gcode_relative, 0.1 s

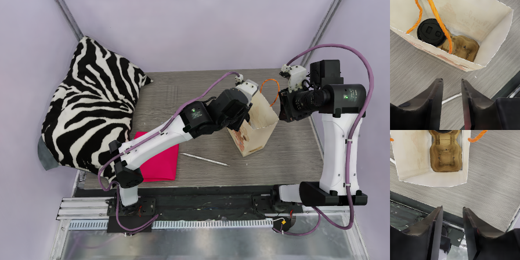R 229 -280 348, 54 22 -82, 37 -93 0, 25. L 236 -128 329, 60 -57 -56, -66 -75 4, 23. Camera -170 9 952, 50 2 -87, -1 -100 -3

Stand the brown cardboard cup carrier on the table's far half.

T1 G91 G1 X-0.2 Y0.1 Z-0.3 A-0.2 B0.1 C0.0 S25.6
T2 G91 G1 X6.1 Y-4.8 Z-4.5 A0.0 B0.0 C0.0 S23.7
